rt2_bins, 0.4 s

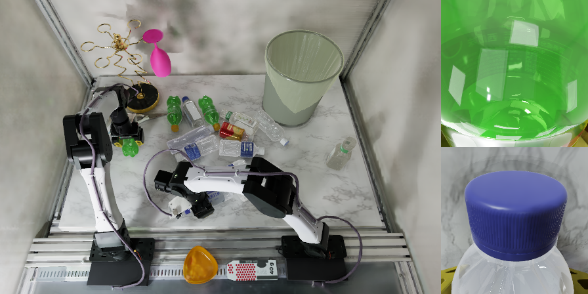R 149 52 28, 8 -16 -98, 89 45 0, 57. L 387 335 27, -17 -2 -99, 9 -100 0, 56. Camera -164 -10 951, 50 0 -87, -1 -100 -1

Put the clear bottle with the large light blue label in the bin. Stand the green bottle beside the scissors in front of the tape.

0 129 128 141 128 128 128 208 111 126 145 128 129 127 213
